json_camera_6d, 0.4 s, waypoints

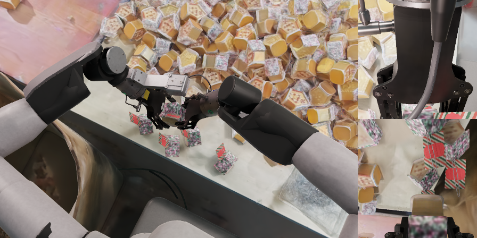R 9 -11 953, -49 14 86, -27 91 -31, 44. L -29 -18 963, 51 40 76, -25 92 -31, 70. Camera 1101, 0 -32 -95
{"right": {"position": [0.009, -0.011, 0.953], "rotation": [0.830, 0.386, 0.403, -0.275, 0.911, -0.306], "gripper": 0.044}, "left": {"position": [-0.029, -0.018, 0.963], "rotation": [0.824, 0.036, -0.565, -0.253, 0.916, -0.311], "gripper": 0.070}}

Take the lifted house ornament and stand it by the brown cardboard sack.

{"right": {"position": [0.009, -0.011, 0.953], "rotation": [0.832, 0.384, 0.402, -0.274, 0.912, -0.304], "gripper": 0.000}, "left": {"position": [-0.029, -0.018, 0.964], "rotation": [0.825, 0.036, -0.565, -0.253, 0.916, -0.311], "gripper": 0.030}}
